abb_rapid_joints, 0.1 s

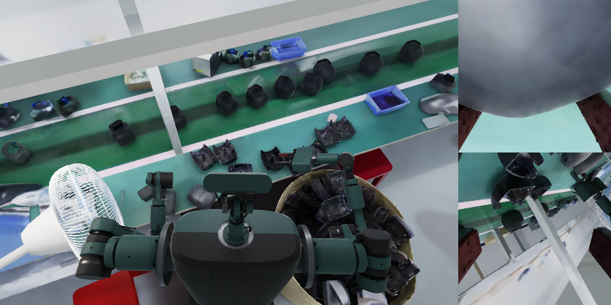R joints 148 -79 76 83 77 -80 -26, 448 -206 189, 16 91 -39, -80 35 49, 70. L joints -106 -116 107 -120 37 109 143, 339 361 25, 14 11 -98, -63 78 -1, 54. Camera -103 18 1305, 46 0 -89, 2 -100 0
T_ROB_R: MoveAbsJ [147.6,-79.3,76.2,83.2,77.3,-80.1,-25.6], vmax, fine, tool0;
T_ROB_R: g_MoveTo 69.7;
T_ROB_L: MoveAbsJ [-105.8,-115.8,107.0,-120.4,36.8,109.1,143.0], vmax, fine, tool0;
T_ROB_L: g_MoveTo 53.5;

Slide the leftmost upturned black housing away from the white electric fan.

T_ROB_R: g_MoveTo 69.6;
T_ROB_L: MoveAbsJ [-103.1,-116.4,109.1,-122.4,38.4,109.2,143.1], vmax, fine, tool0;
T_ROB_L: g_MoveTo 52.9;
